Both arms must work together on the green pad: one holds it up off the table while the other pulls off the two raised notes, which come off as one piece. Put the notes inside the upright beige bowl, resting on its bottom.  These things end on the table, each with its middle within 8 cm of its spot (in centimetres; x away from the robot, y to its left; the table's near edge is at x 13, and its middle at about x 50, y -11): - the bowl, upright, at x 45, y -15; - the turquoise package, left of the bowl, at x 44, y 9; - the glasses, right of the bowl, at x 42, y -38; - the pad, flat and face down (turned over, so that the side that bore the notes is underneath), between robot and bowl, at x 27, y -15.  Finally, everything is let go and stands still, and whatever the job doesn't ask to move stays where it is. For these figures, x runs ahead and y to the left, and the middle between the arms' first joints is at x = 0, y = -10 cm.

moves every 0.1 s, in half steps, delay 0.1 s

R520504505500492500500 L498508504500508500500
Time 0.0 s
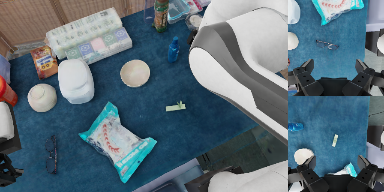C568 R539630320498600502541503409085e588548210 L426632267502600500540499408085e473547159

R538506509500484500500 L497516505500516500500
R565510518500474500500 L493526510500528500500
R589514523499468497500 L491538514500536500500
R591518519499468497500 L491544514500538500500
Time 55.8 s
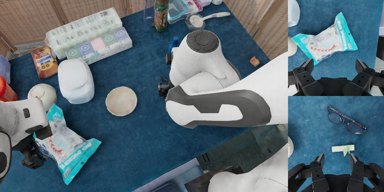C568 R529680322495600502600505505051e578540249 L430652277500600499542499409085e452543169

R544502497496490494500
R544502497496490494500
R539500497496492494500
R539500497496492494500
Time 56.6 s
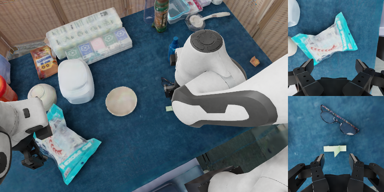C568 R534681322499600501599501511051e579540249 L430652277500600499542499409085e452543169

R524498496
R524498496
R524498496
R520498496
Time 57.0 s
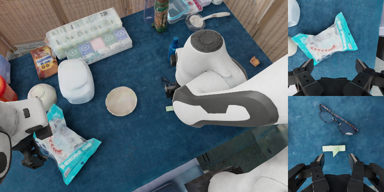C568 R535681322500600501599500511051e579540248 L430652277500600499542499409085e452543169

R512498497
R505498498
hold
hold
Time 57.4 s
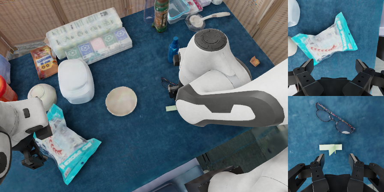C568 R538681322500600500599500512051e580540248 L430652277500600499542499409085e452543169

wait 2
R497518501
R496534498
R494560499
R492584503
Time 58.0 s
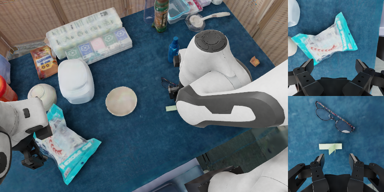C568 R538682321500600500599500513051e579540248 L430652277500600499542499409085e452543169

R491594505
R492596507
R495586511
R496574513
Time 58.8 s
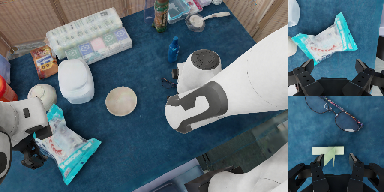C568 R538699319499600499599501513051e563542263 L430652277500600499542499409085e452543169

R488516516503502499465
R488514516503502499465
R489514514503502499468
R490514515503502499477
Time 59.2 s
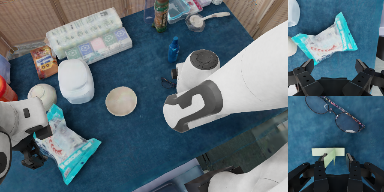C568 R538699320499600499599501513034e562543264 L430652277500600499542499409085e452543169

R492514512501500498487
R496512509
R499508506
R500502504
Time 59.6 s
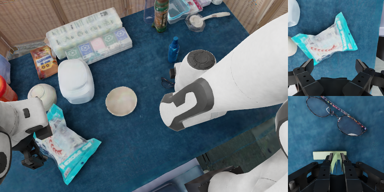C568 R537701321500600499599500513016e559544266 L430652277500600499542499409085e452543169

hold
R501496498
R501496498
R501496498
R501496498
R501496498502502501490
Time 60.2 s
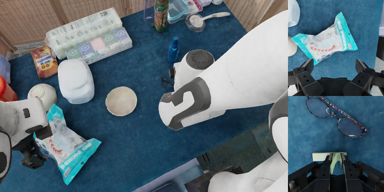C568 R537702322500600499599500513016e558544266 L430652277500600499542499409085e452543169

R501496498502502501490
R501496498500502500493
R500496496
R500498496
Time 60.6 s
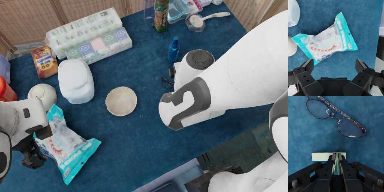C568 R537701322500600500599500513006e558544266 L430652277500600499542499409085e452543169

R500498496
R500498496
R500498496
R500498496
R500498496
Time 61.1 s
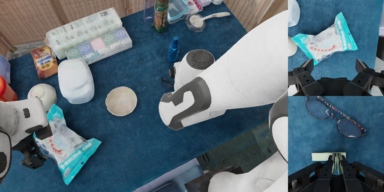C568 R537701322500600500599500512007e558544266 L430652277500600499542499409085e452543169

R500498496500500500494
R500498496500498500494
R500498496
hold
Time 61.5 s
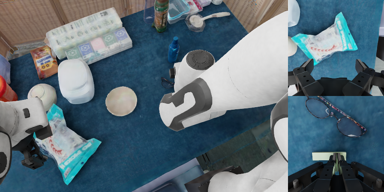C568 R537701322500600500599500512002e558544266 L430652277500600499542499409085e452543169

hold
hold
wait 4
R499482502
R499462502
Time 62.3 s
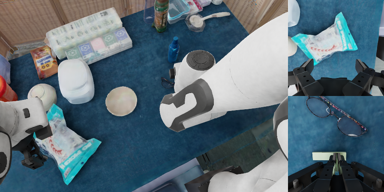C568 R537701321500600500599500513002e560543265 L430652277500600499542499409085e452543169

R499434502
R497410501
R496414500
R496426498502504505498
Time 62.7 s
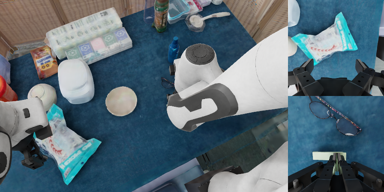C568 R537694322502600499599498514002e567541260 L430652277500600499542499409085e452543169

R501452498
R504476497
R505492498
R506500501
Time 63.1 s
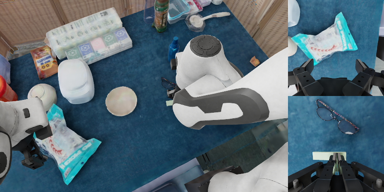C568 R536686321500600500599500513002e576540253 L430652277500600499542499409085e452543169

R506500501
R505500503
R505500504
hold
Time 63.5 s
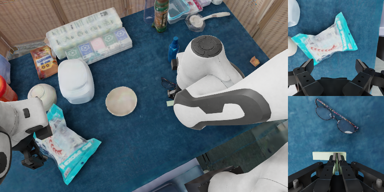C568 R537686321500600500599500512002e577540253 L430652277500600499542499409085e452543169

hold
hold
hold
hold
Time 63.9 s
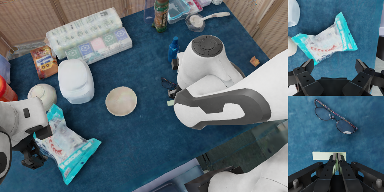C568 R537686321500600500599500512002e577540252 L430652277500600499542499409085e452543169

hold
hold
R494490499497498507498 L507498503503500493500
R487480496495496515498 L514496509507500486500
R475460492490494531498 L524494514513502473495
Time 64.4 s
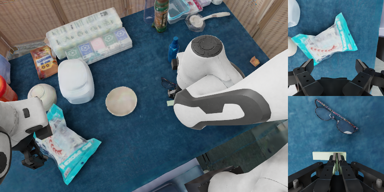C568 R537686321500600500599500512002e577540252 L430652277502600500543499410085e452543168

R461444488487492545498 L532490522519502465495
R452430484486490553498 L539488525523502458494
R443424479486488557498 L544488528523502456500
R432424474484486561498 L547488527523504456495
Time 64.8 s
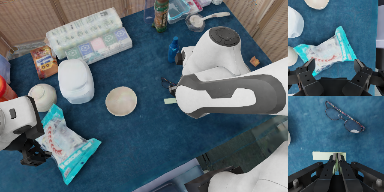C568 R533680321483598495598517513002e585540249 L434650279519598508543499410078e449544166

R424428473484486561498 L549490528523504456500
R422438474484486561498 L549490528524502454494
R424448474484488561498 L547490527524502454500
R424456477484488561498 L544490528524502454494
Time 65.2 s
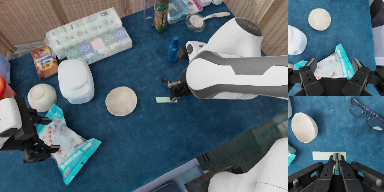C568 R525671317458590486589544515002e599543247 L441648283542589519543499410071e443546165

R424460477484488561498 L544488528523502456500
R422462478487488560498 L544488528523502456495
R416464480487490560498 L544490528523502456500
R415466479487490560498 L543492525523502456495
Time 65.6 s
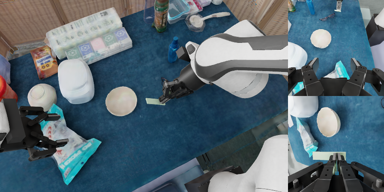C568 R515666314437574477573567515002e608548252 L447646286562573528543499410065e435548165

R414466481487490560498e551548589 L542494524523502456500
R416466482484492561498e550556595 L542494524523502456495
R417466484485492559498 L543494525523502456500
R418468485487494560498 L548496525524502454493
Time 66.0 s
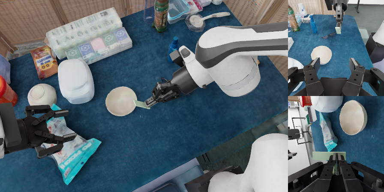C568 R503662309421553468552585512002e616554263 L452645290577553536543499410059e425551167

R419468488487494560498 L549496523522502455500
R439476493489498546498 L536496517516504466500e441526530
R444476496488498543498 L532496516515504469500
R449478500490500540498 L526496515516502472500
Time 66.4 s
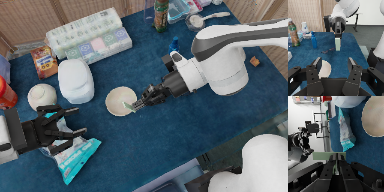C568 R493658305413530461529595508002e622565277 L460646292586531541543499410054e414556171

R453482502491500538498 L521496517516502472500
R461488503492502530498 L515494516512502479500
R465490503493502528498 L512494517512502479494
R469492505493502523498 L512492517512502479494
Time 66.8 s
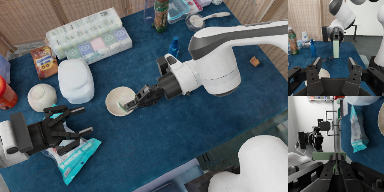C568 R488656304411517458517598505002e626573284 L463647293589519542543499410053e408560174

R471496506494502522498 L512494517512502479500
R472498507494502522498 L512494517511502481500
R475500506496502518498 L508494515510502485500
R475502506496504518498 L508494515510502485500
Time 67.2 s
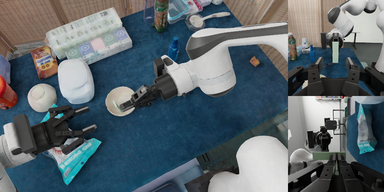C568 R485654303410509457509600503002e627579288 L465647294590509543543499410048e402565175

R475502506494504517498 L507494517510502485500
R480504506495504515498 L504496515511502487500
R483506507497504512498 L500496513508502493500
R489506508498504508498 L497494510504502495500
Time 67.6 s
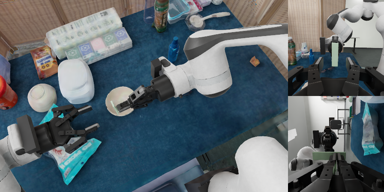C568 R483653303410503456503600501002e628583291 L466647295590502543543499410048e398570177

R491508509499504506498 L496494509
R493510510497504505498 L496496509
R494510508498504504498 L497498507
R493510505 L497500507
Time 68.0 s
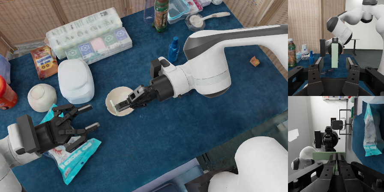C568 R483653303410501457501600500002e628584292 L466646296590500543543499410048e396571177

R494506504 L498500504
R496504503
hold
hold
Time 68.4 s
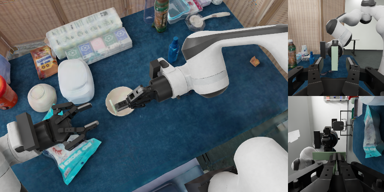C568 R482654304409500458500600500002e627585293 L466646297591500542542500409048e396571178

L499504497
L499504497
L501504498
hold
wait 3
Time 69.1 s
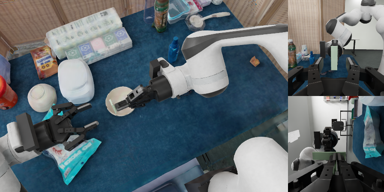C568 R482654304409500458500600500002e627585293 L466646296591500542542500409048e396571178

hold
hold
L513498506
L526498515
L544500523
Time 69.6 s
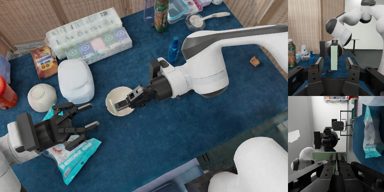C568 R482654304409500458500600500002e627585293 L467646297591500542542500409048e396570179

L558502532
L560502533
L556498531
L539496525
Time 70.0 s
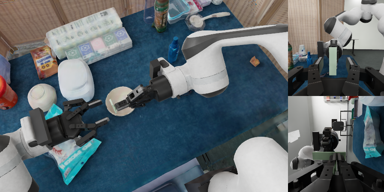C568 R482654304409500458500600500002e627585293 L474647300591501541541499409048e395571185

L525494523
L509492518
L501492516501494498500
L498492514501494498477
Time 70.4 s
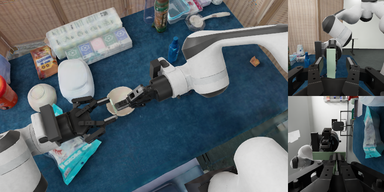C568 R482654304409500458500600500002e627585293 L479647301592501540540499408048e394571189

L497492512501496498477
L497492510501496498482
L497492510501496498491
L500492509
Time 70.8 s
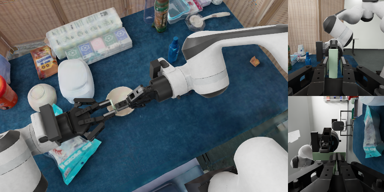C568 R482654304409500458500600500002e627585293 L479647302591501541541499409025e394572188

L499492506
L499494502
hold
hold
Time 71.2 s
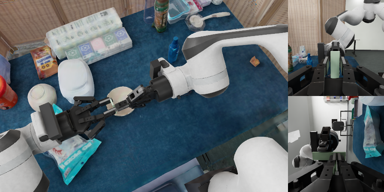C568 R482654304409500458500600500002e627585293 L479646303591500542542500409025e392575188

L497502496
L497502496
L497502496499500502490
L499502497499500502490
L500502496499502502494
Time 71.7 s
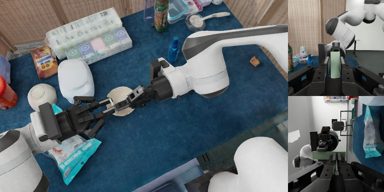C568 R482654304409500458500600500002e627585293 L479646303590499543543500410019e392575187

L500504496
L500504496
L502504496
L502504496
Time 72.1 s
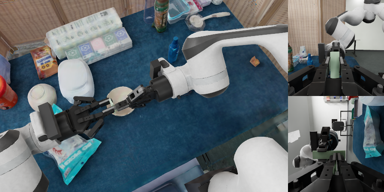C568 R482654304409500458500600500002e627585293 L478646303591500542542500409017e392575187

L502502496
L502502496
L502502496
L502502496500500500483
L503500499500500500483
L503500499500500500483
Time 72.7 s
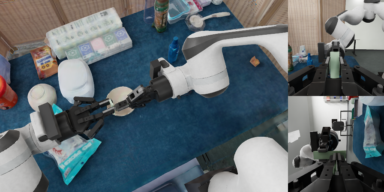C568 R482654304409500458500600500002e627585293 L479646303591500542542500409017e392575187

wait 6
R504500502
R507500503
R513500506
R520500510
R532500513
R538500514
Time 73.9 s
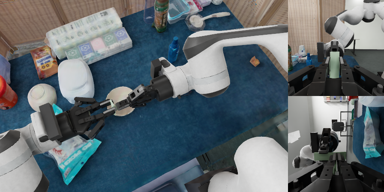C568 R483654305409500459500600500002e628585292 L479646303591501542542500409017e392574187

R542502514
R539504512
R536506508
R529508505
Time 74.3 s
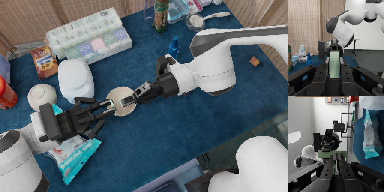C568 R487653307408499460499600501002e630584289 L479646303591500542542499409017e392574187

R527510504499494497498
R527510504499494497498
R528510507
R526510506
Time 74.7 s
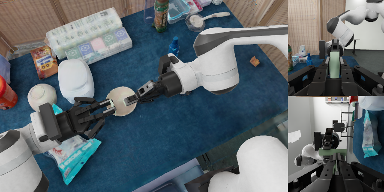C568 R489653308409499459499600501002e630583288 L479646303591500542542499409017e392574187

R522508504
R519508502
R515508501497496496498
R513508500497496496498
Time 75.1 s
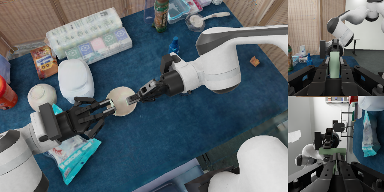C568 R490653308409499459498600502002e631582287 L479646303591500542542500409017e392574187

R513508500497496496498
R513508502
R508506502
R504504502
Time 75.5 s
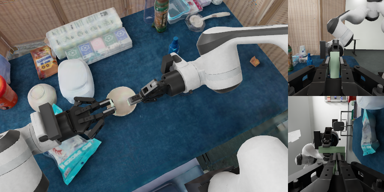C568 R492654308409500458500600501002e630581286 L479646303591500542542500409017e392574187

hold
hold
hold
hold
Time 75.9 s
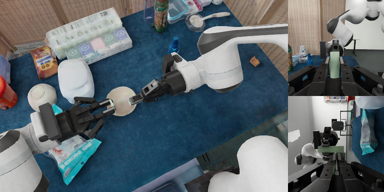C568 R492654309409500458500600500002e630580286 L479646303591501542542500409017e393574187

R504500502503500495498 L504508497497500507490
R509500504506500487498 L509516495493500514490
R522502510513500473498 L517532488486500529490
R531500515518500462498 L524546483479500539490
R539506516523502453498 L529556476473500547490
R543514512524502445498 L527562471470500552490
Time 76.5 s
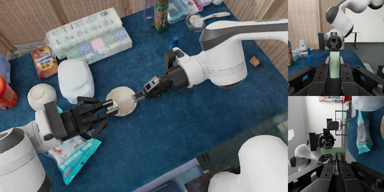C568 R495653311410510458509600505002e628574282 L481649303590513542542502409017e397569189

R545526508525502443498 L525564470470500554490
R545534508526502441498 L521566470470500554490
R542538509525502443498 L517568473470498554490
R539538512525502443498 L517566475470496552490
